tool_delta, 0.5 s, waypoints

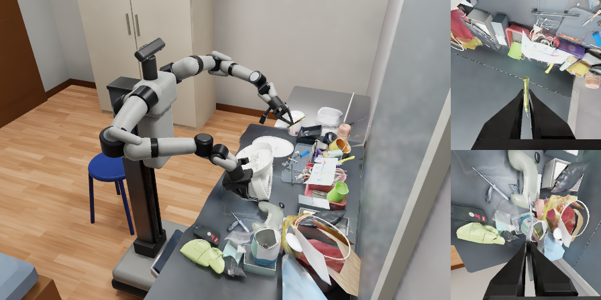R 72 864 975, 36 93 -9, 90 -38 -21, 8. L 295 827 1430, 63 65 -42, 24 35 91, 10. Camera 1123, 0 56 83, 100 0 0

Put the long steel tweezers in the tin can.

R436587491500477432494 L522355470531495569494
